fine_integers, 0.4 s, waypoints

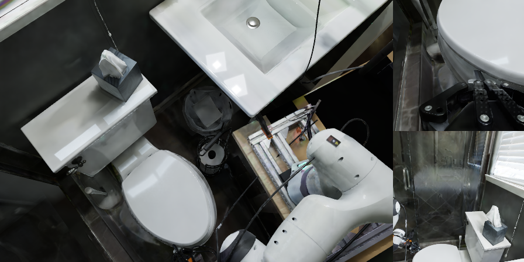R 512 -32 -322, 14 -79 -59, -98 -5 -17, 0. Camera 374 -91 1040, -13 -25 -96, -88 48 0
51241,-3197,-32224,16802,-17500,10214,0

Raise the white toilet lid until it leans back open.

50750,-7372,-22565,17173,-13909,10701,0
